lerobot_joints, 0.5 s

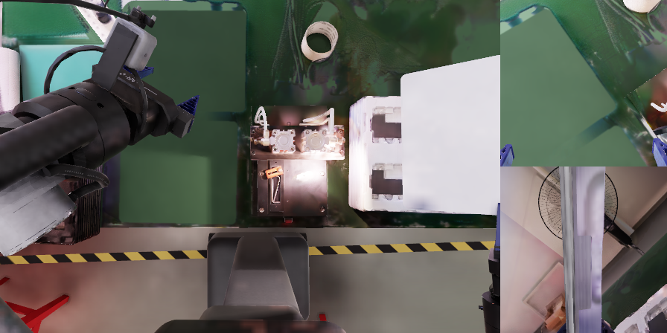R joints 74 -61 -16 -121 -50 -51 -32, 237 -454 285, 100 1 2, 2 -66 -75, 16. L joints -66 66 -25 -121 75 86 57, 445 124 357, 54 -34 -77, -53 -85 0, 85. Camera 302 -7 821, 2 1 -100, -1 -100 -1
{"right_j1.pos": 73.6, "right_j2.pos": -61.2, "right_j3.pos": -16.1, "right_j4.pos": -121.0, "right_j5.pos": -49.6, "right_j6.pos": -51.2, "right_j7.pos": -32.4, "right_grip.pos": 16, "left_j1.pos": -66.4, "left_j2.pos": 66.0, "left_j3.pos": -24.8, "left_j4.pos": -120.6, "left_j5.pos": 75.2, "left_j6.pos": 86.3, "left_j7.pos": 56.5, "left_grip.pos": 83}

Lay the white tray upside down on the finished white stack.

{"right_j1.pos": 61.6, "right_j2.pos": -61.9, "right_j3.pos": 6.3, "right_j4.pos": -107.1, "right_j5.pos": -48.1, "right_j6.pos": -64.7, "right_j7.pos": -4.9, "right_grip.pos": 0, "left_j1.pos": -66.4, "left_j2.pos": 66.0, "left_j3.pos": -24.8, "left_j4.pos": -120.6, "left_j5.pos": 75.2, "left_j6.pos": 86.3, "left_j7.pos": 56.5, "left_grip.pos": 83}
